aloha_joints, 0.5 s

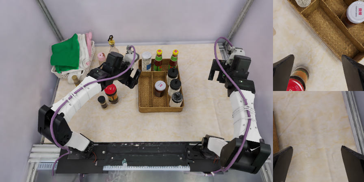R joints -13 64 61 -32 -1 -1, 328 -378 226, 79 -17 -59, -20 -98 0, 87. L joints -33 84 73 -30 7 6, 338 77 205, 57 -50 -65, -66 -75 0, 88. Camera -175 13 952, 50 4 -87, 1 -100 -4
[-0.570, 1.458, 1.277, -0.516, 0.116, 0.111, 1.00, -0.220, 1.112, 1.061, -0.558, -0.011, -0.012, 0.99]

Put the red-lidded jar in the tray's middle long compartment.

[-0.385, 1.162, 0.901, -0.343, -0.028, -0.007, 1.00, -0.220, 1.112, 1.061, -0.558, -0.011, -0.012, 1.00]
